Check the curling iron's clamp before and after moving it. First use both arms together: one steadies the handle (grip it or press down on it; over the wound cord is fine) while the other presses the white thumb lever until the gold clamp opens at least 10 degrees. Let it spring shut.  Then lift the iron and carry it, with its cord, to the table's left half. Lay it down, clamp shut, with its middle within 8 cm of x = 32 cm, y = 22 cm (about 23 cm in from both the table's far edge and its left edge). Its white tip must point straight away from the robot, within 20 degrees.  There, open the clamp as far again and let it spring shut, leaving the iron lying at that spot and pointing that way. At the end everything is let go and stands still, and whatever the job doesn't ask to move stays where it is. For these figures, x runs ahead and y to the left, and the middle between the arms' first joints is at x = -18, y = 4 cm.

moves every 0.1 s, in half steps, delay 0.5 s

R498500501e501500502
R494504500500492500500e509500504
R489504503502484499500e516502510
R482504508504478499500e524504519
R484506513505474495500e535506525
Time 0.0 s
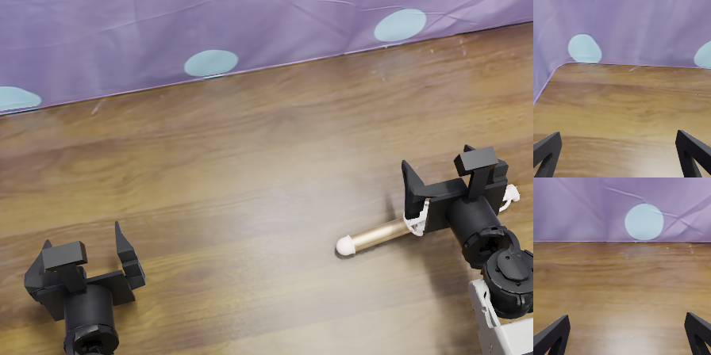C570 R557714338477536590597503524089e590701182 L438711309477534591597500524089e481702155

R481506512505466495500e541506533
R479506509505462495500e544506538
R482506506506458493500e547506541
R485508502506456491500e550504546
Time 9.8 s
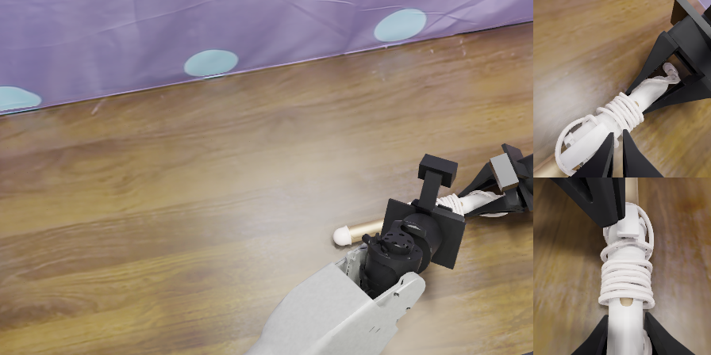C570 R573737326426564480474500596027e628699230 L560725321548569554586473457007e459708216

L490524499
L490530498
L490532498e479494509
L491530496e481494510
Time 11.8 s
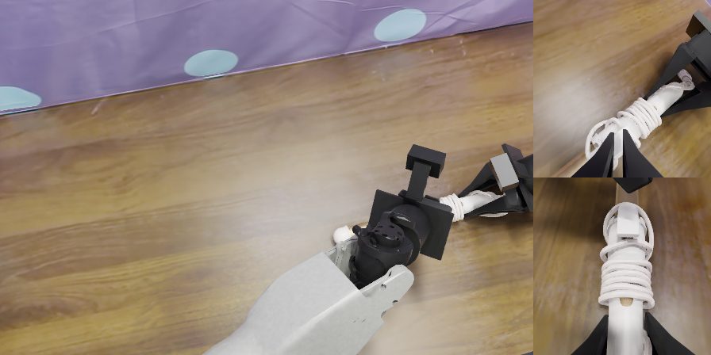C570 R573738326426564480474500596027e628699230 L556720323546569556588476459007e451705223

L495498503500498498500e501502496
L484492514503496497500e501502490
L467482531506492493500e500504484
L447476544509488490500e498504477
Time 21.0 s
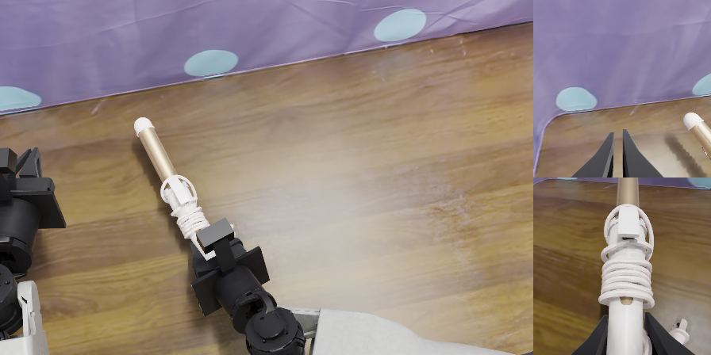C570 R475731312452550572586509550027e605706242 L424698333499535594600499502007e445705178

hold
hold
R489512501493502496490
R483524504489504495490
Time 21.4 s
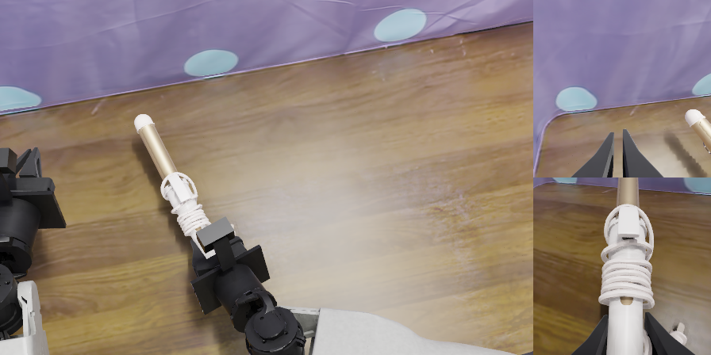C570 R475730313452549573586509550027e604706242 L424698333499535594600499502007e445705178

R475526502489502495490e450516460
R486514505495502497490e459514450
R489512501494504499490
R487526486491500496490
R489526493491500496490e468508463
R490520498493500496490e464508456
R489512501492504498490
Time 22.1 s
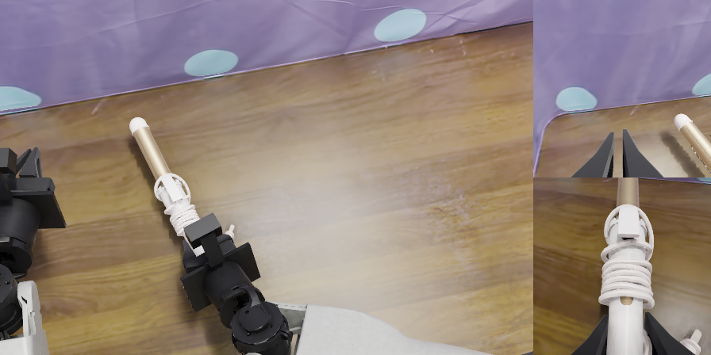C570 R472732315455553572587508548027e599708240 L424698333499535594600499502007e445705178

R488522491490500498490
R491516496494500499490
R496510499e480502472
R498506500e482502473
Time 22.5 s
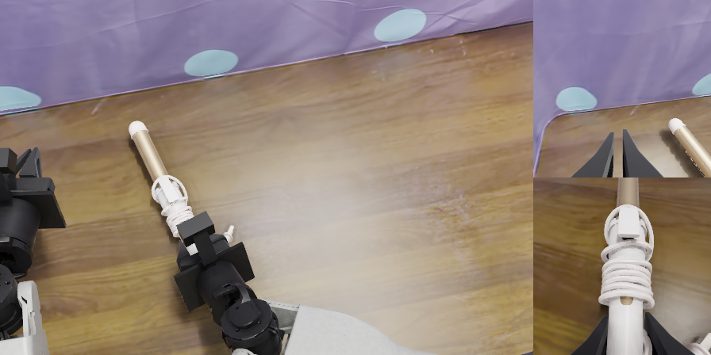C570 R471735315457557570588508547027e594709234 L424698333499535594600499502007e445705178

R499504496
R499508489
R500508492
R501506496
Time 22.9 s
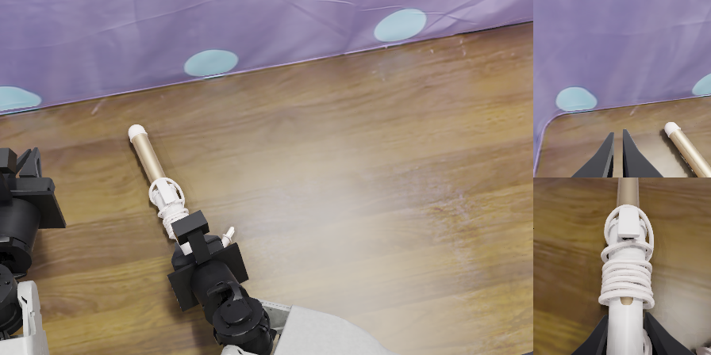C570 R469737314459559569588508546027e589710230 L424698333499535594600499502007e445705178

R500504498
R500504498
R500504498
R500504498
